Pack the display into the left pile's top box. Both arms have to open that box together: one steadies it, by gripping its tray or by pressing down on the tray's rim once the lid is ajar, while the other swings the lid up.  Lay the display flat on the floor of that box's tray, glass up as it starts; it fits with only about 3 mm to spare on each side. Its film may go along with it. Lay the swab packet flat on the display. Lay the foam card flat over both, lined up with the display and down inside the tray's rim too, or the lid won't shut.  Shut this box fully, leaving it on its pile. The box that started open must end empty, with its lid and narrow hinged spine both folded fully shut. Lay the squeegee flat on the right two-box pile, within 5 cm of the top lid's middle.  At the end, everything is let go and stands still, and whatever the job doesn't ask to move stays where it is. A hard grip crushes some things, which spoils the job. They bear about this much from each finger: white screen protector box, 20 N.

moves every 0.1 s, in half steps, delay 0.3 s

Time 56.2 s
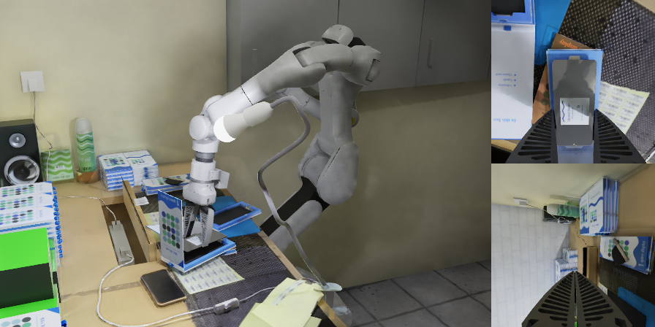C520 R453633750414539467536592515000e603636777 L462685604489598487573499431069e535550631

L494510500
L493508502
L494506500
L496508500e501508496
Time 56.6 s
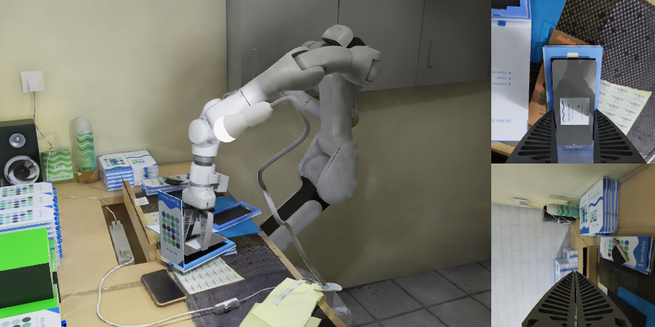C520 R453633750414539467536592515000e603636777 L462687603489599487573499431069e534552631

L496506500
hold
hold
L498496499
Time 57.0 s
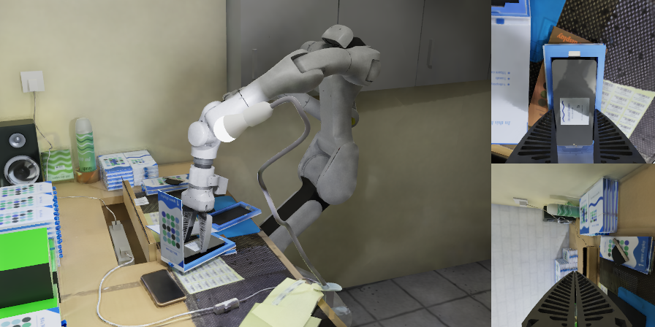C520 R453633750414539467536592515000e603636777 L461689603488598487572500431069e533554631

L498496499
hold
hold
L499500502499498502500
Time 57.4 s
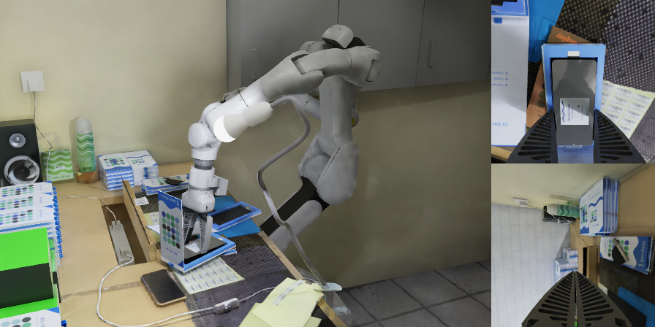C520 R453633750414539467536592515000e603636777 L461689603489599487573499431069e534554631

L500504504
L501506503
L501506498
L501506498
L500504500
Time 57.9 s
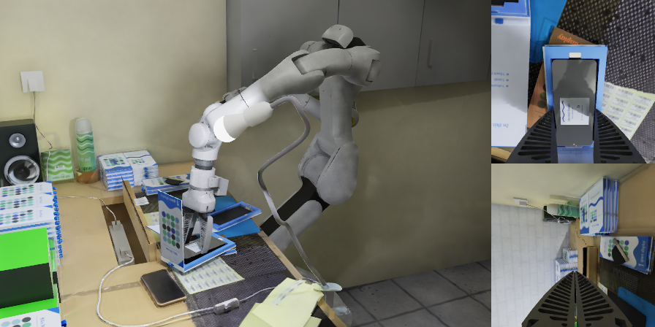C520 R453633750414539467536592515000e603636777 L461690604488598487573500432069e534554630

hold
hold
L501504498
L503506499
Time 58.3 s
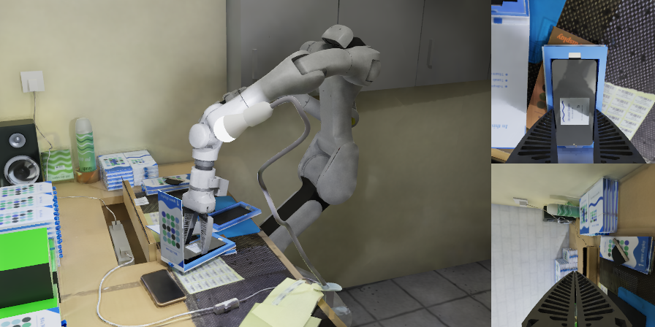C520 R453633750414539467536592515000e603636777 L461690604488598487573500432069e534554630

L503504499
hold
hold
hold
hold
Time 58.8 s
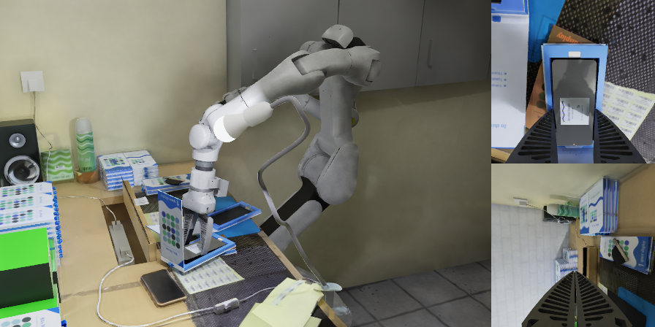C520 R453633750414539467536592515000e603636777 L461691603488598487573500432069e534554630

L502502501498500499514
L502502501498500499509
L500500500498500499505
hold
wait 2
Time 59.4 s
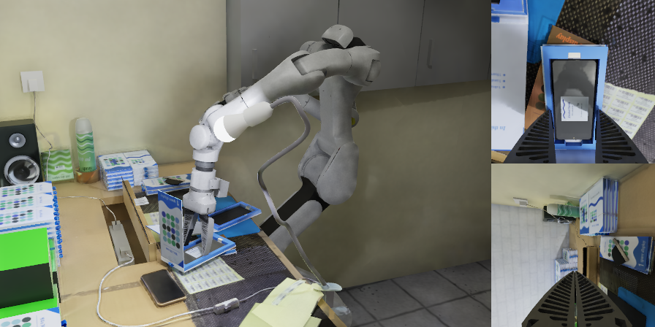C520 R453633750414539467536592515000e603636777 L462691604488598486573499432078e534554630

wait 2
L500488500
L500480500
L498458499
L499444502
L499458502
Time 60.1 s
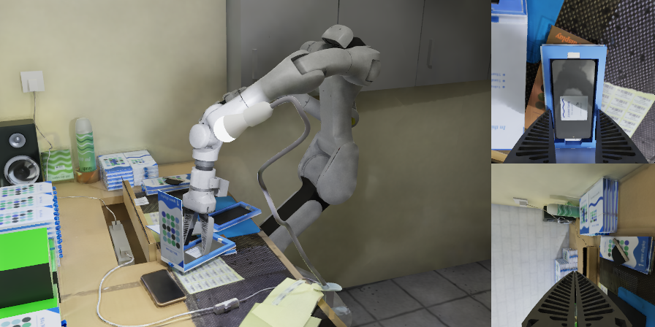C520 R453633750414539467536592515000e603636777 L461690603488598485573499432078e534553630

L499482502
L501498503
hold
hold
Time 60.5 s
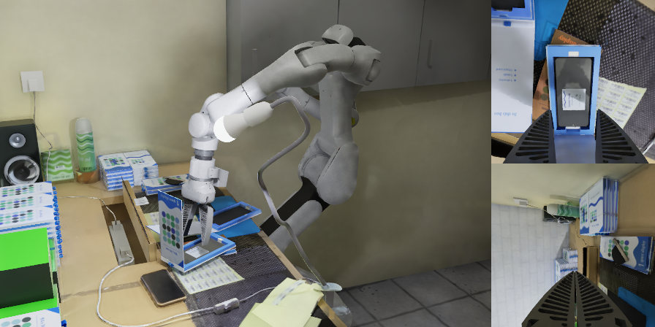C520 R453633750414539467536592515000e603636777 L461683603488598485573499432078e536549630

hold
hold
hold
L498496529
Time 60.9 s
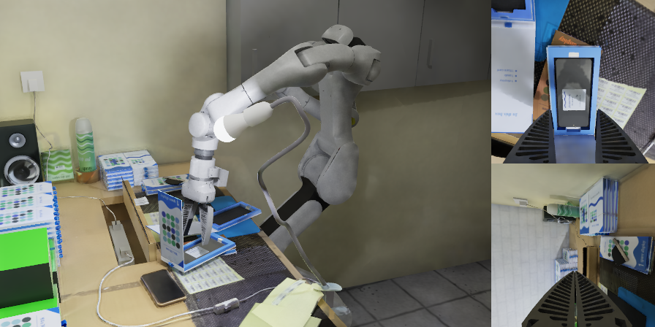C520 R453633750414539467536592515000e603636777 L461682603488598486573499432078e536548630

L493494559500502500500
L487490576
L488490549
L486496548502506501500
L485502563503510499500
L483504579503512499500
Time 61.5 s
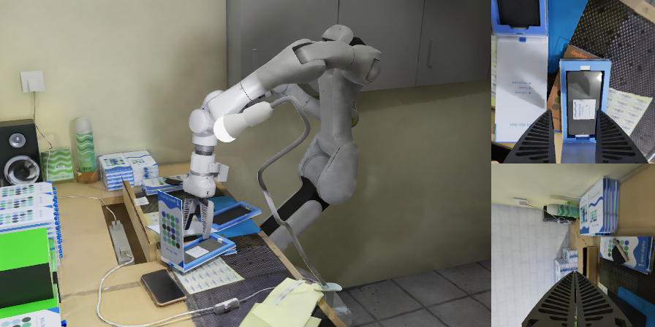C520 R453633750414539467536592515000e603636777 L461682613489598486573498431078e536546631

L492506550501508498500
L491508552501508498500
L488510566501512498500
L485512580503514499500
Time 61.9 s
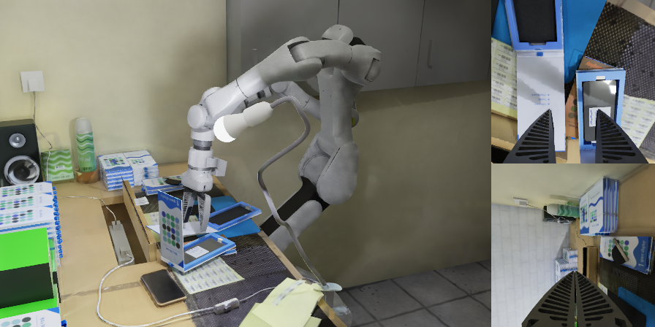C520 R453633750414539467536592515000e603636777 L459682624488599488569499427078e534545635

L494510551503510499500
L494510551503510499500
L487510568503512497500
L484510582503514497500
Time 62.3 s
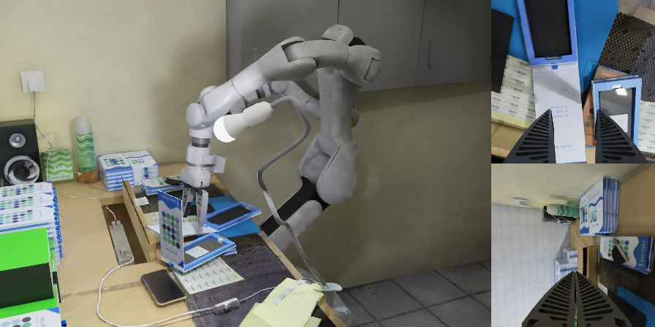C520 R453633750414539467536592515000e603636777 L457683635489599489563499423078e531546639

L494508551501510498500
L494510551501510498500
L490510567501512498500e485518522
L487512581503514497500e482522530
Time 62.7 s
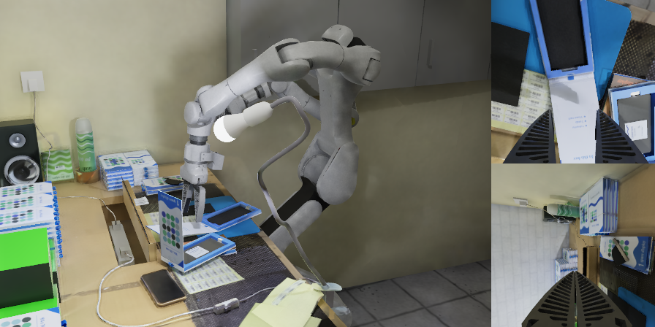C520 R453633750414539467536592515000e603636777 L454684646489599491558499418078e528547643

L496512545501508498500
L495510547501510498500
L489508564503512499500
L487512581503514497500
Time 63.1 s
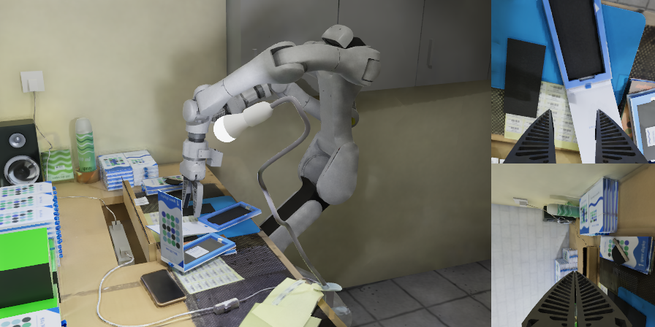C520 R453633750414539467536592515000e603636777 L453685657490599493552499414078e525550648

L494510551501510498500
L495510554501510498500
L490508560503510499500
L490510567503512497500
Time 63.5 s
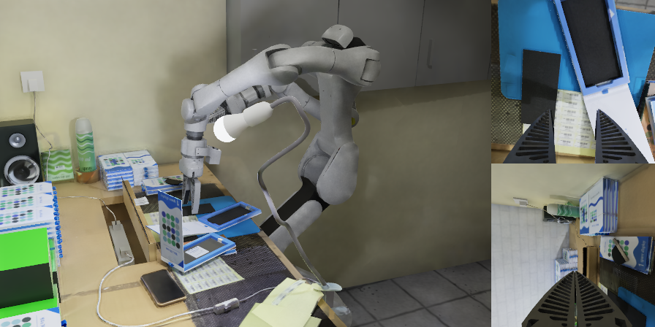C520 R453633750414539467536592515000e603636777 L451687668491599495546499411078e522553654

L495510554501510496500
L497516544501508498500
L498520533
L498520527502504501500
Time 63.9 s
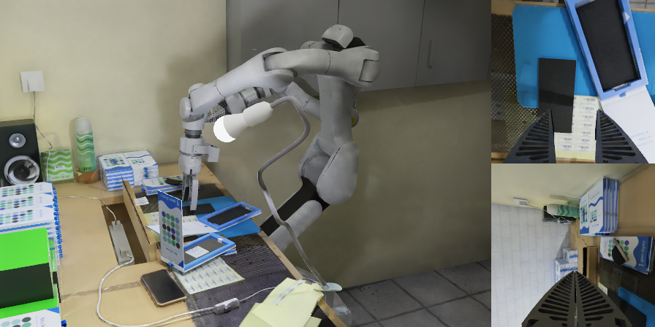C520 R453633750414539467536592515000e603636777 L449688678492600496540500408078e520556660

L495518524
L495514519503504499500
L497512518
L500510517
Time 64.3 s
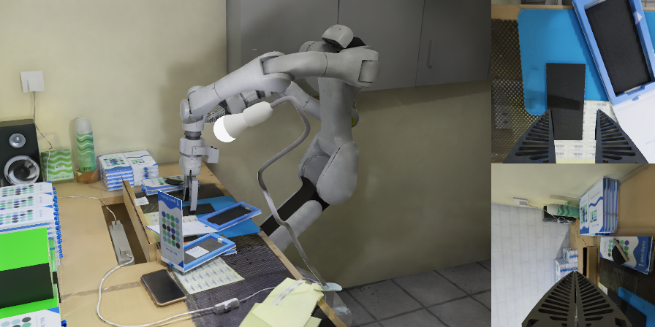C520 R453633750414539467536592515000e603636777 L448691683492600497537500407078e519559665

L499510515
L498508512500502500500
L500508513
L500508513
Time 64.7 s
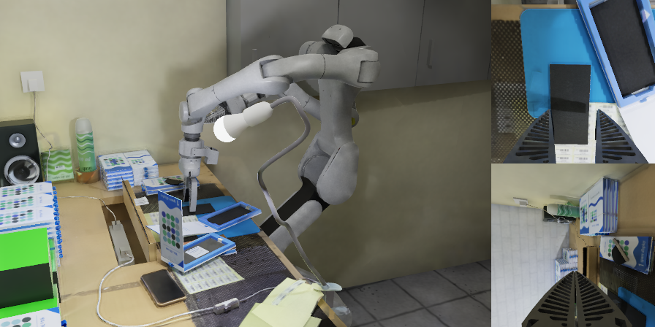C520 R453633750414539467536592515000e603636777 L448693685493600497536500407078e518562667

L499504508
L500502504
hold
L499502504
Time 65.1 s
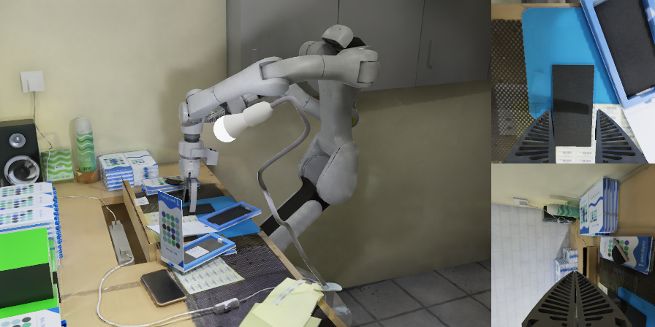C520 R453633750414539467536592515000e603636777 L448694687493600497535500406078e518564669

hold
hold
hold
hold
L502506501
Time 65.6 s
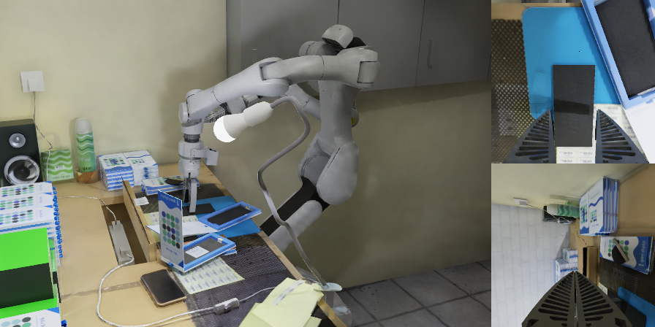C520 R453633750414539467536592515000e603636777 L448694687493600497535500406078e518564669

L502510501
L501514503
L501514503
L500510500
L499510497
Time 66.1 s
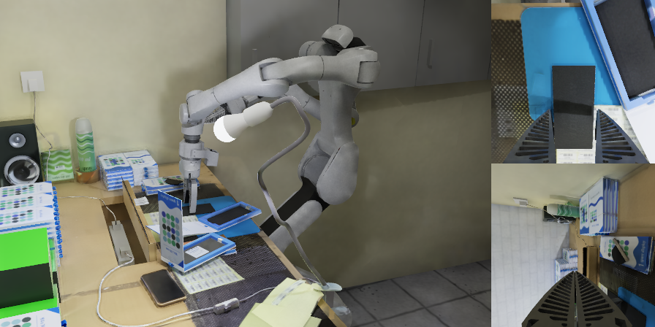C520 R453633750414539467536592515000e603636777 L448695687493600497535500406078e518564669

L499512497
L499510497
L501506498
L499504497
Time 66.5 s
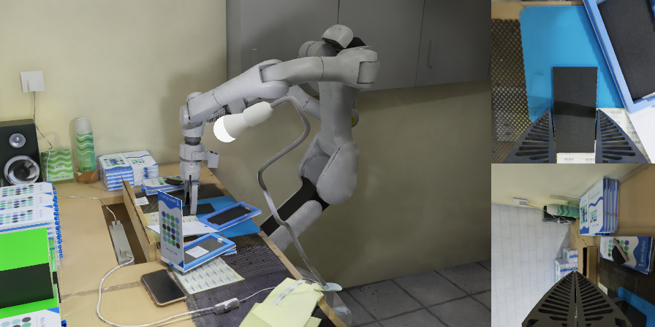C520 R453633750414539467536592515000e603636777 L448697688493600498535500406078e518566670

L499502497
hold
hold
hold
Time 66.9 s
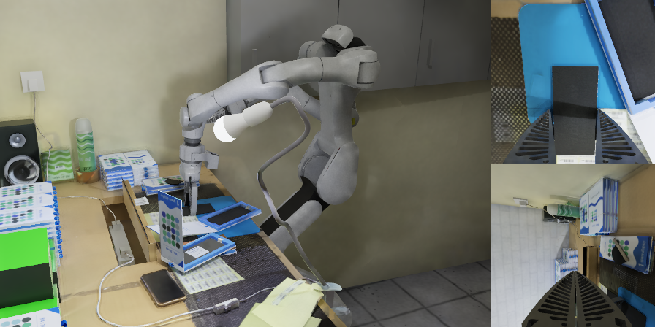C520 R453633750414539467536592515000e603636777 L448698688493600498535500406078e518566670

L501502498
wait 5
L501502498500500500495
L501502498500500500495
L500502500500500500494
L499500502502500501494
L501498503502500501495
L501498503502500501494
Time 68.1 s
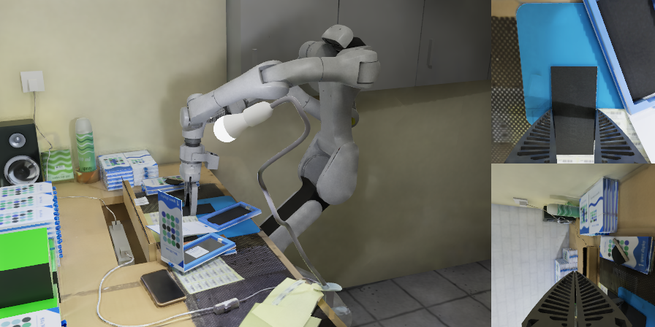C520 R453633750414539467536592515000e603636777 L448698687493600497535500406073e518566669

L501500503500500500495
L499500502500500500495
L499500502500500500507
hold
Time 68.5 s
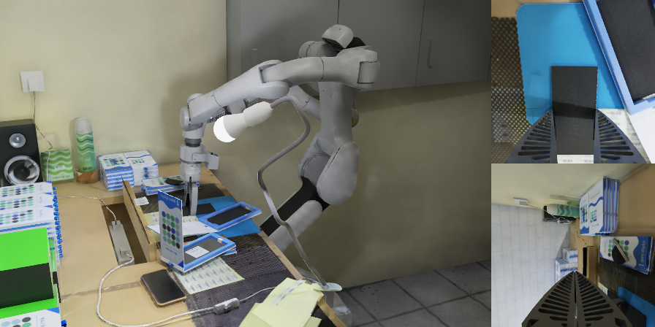C520 R453633750414539467536592515000e603636777 L448698687493600498535500406071e518566669

hold
hold
L501452496
L504406489
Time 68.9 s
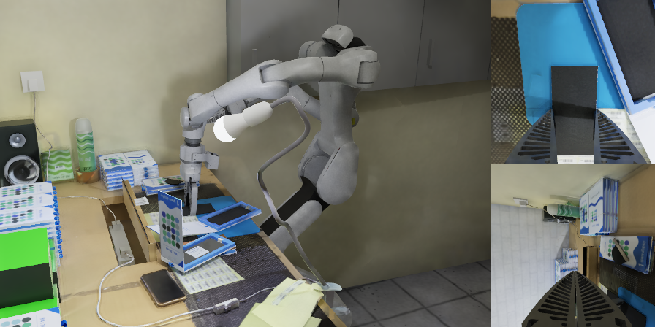C520 R453633750414539467536592515000e603636777 L448698687493600498534500406071e518565668

L502408460499494504500
L509440437499488504500
L515462426499484504500
L515474425497484503500
L517484425499484504500
